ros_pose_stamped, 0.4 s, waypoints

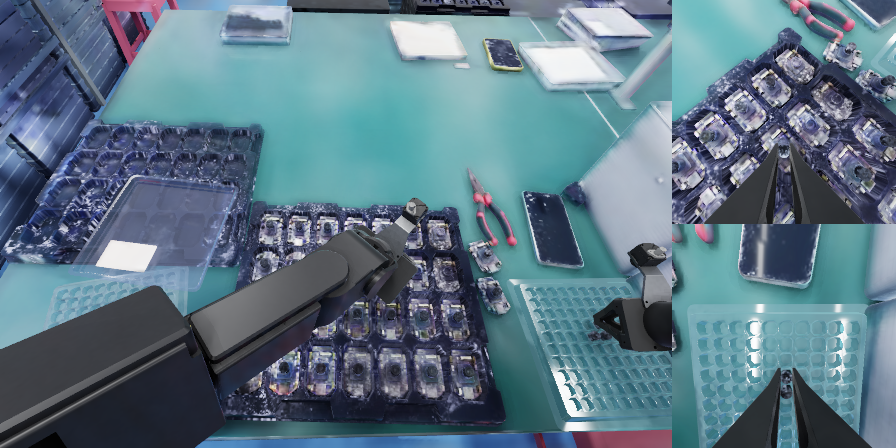R 473 -466 28, 35 0 -94, 1 -100 0, 13. L 566 -131 47, 41 -44 -80, -72 -69 1, 12. Camera 330 -21 518, 55 -4 -83, -2 -100 3
right_pose: {position: {x: 0.4726, y: -0.4658, z: 0.0279}, orientation: {x: -0.984, y: -0.003, z: -0.176, w: 0.001}}
right_gripper: {position: 0.0126}
left_pose: {position: {x: 0.5662, y: -0.1309, z: 0.0469}, orientation: {x: 0.874, y: -0.372, z: 0.286, w: 0.128}}
left_gripper: {position: 0.0123}

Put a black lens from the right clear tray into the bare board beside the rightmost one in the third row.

right_pose: {position: {x: 0.4727, y: -0.4658, z: 0.0280}, orientation: {x: -0.984, y: -0.003, z: -0.176, w: 0.001}}
right_gripper: {position: 0.0028}
left_pose: {position: {x: 0.5654, y: -0.1255, z: 0.0439}, orientation: {x: 0.828, y: -0.471, z: 0.268, w: 0.148}}
left_gripper: {position: 0.0064}
